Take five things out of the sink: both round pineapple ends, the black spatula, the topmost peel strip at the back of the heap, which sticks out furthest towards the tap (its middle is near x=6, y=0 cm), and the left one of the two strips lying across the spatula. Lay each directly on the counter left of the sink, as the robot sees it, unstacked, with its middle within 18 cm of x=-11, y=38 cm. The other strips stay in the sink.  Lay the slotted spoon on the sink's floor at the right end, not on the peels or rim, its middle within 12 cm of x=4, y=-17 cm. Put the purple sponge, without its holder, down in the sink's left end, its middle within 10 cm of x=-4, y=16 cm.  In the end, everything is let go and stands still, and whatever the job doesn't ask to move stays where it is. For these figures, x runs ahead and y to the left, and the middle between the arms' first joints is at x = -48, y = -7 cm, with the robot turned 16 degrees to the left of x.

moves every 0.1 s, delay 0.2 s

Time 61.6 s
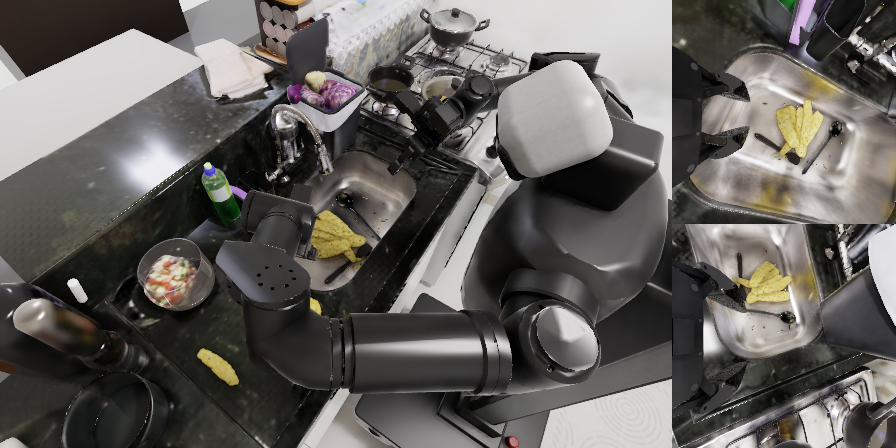C554 R551693439479594526578500563092e647624440 L479716377506595532594506466047e482604290

L562554514497531497500e514529541
L552543504497525498500e514524532
L535527500498516498500e510516519
L514513498498506499500e504508508
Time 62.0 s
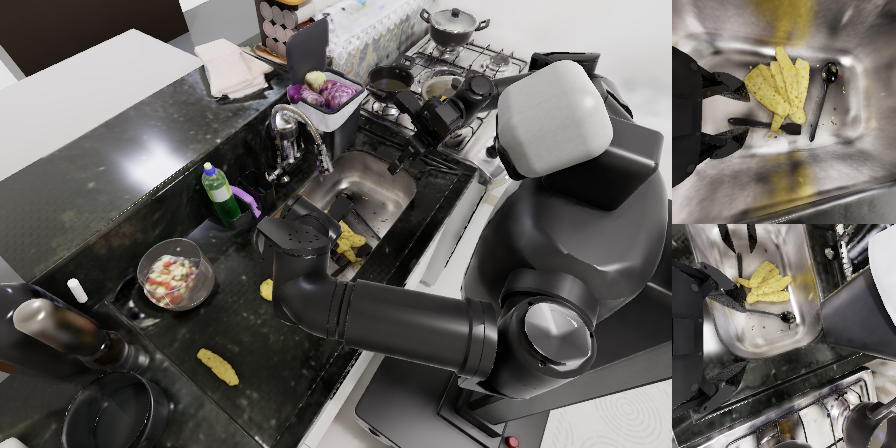C554 R551693439479594526578500563092e647624440 L502736384521595524571502430047e487613305

L502504499
hold
hold
hold
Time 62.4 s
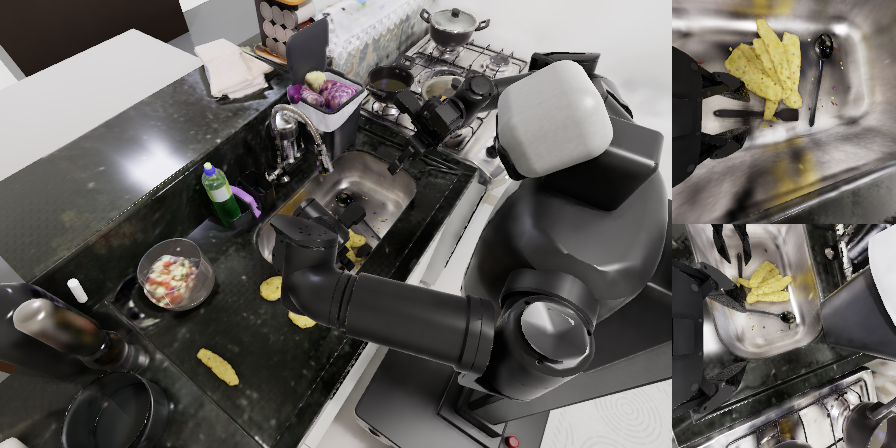C554 R551693439479594526578500563092e647624440 L506739383523595521567500426047e489616309

L500506501500500500489
L500513501500500500489
L501510500500500500491
L501510499
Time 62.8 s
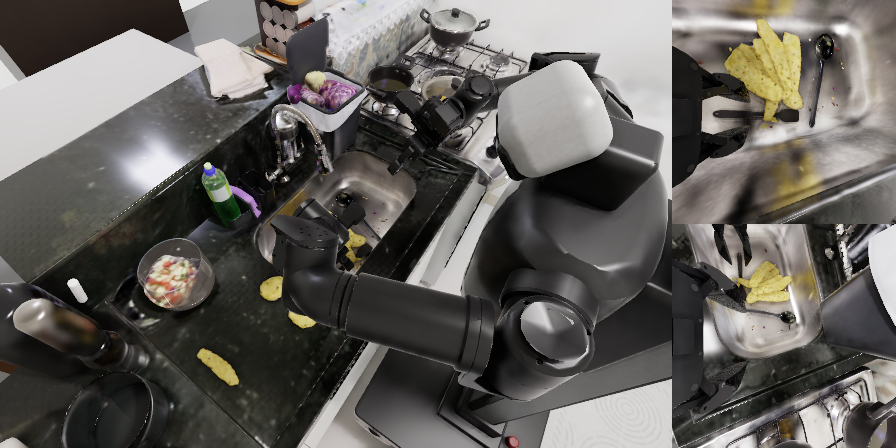C554 R551693439479594526578500563092e647624440 L505741384523595521567500426040e489618309

L500512500
L501515499e503516498
L501515499e503516497
L501512500
